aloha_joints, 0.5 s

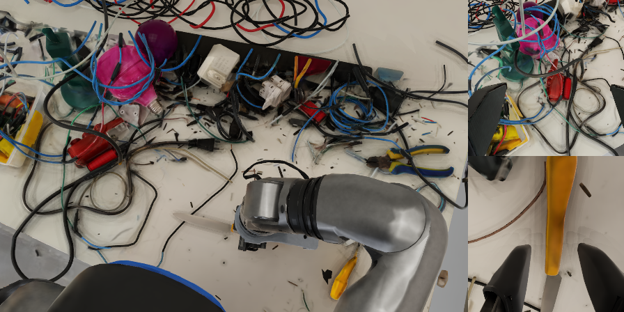R joints -114 -30 110 -19 -94 -53 -5, 186 -29 23, 0 0 -100, -98 -17 0, 37. L joints 43 67 88 -6 -40 50 -84, 162 342 238, 71 -40 -58, -48 -88 3, 82. Camera 91 -30 696, 29 10 -95, 33 -94 0
[0.756, 1.172, 1.542, -0.106, -0.694, 0.865, -1.474, 1.00, -1.983, -0.530, 1.917, -0.339, -1.642, -0.926, -0.089, 0.45]

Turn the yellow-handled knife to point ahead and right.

[0.756, 1.172, 1.542, -0.106, -0.694, 0.865, -1.474, 1.00, -1.955, -0.510, 1.928, -0.325, -1.644, -0.919, -0.059, 0.46]
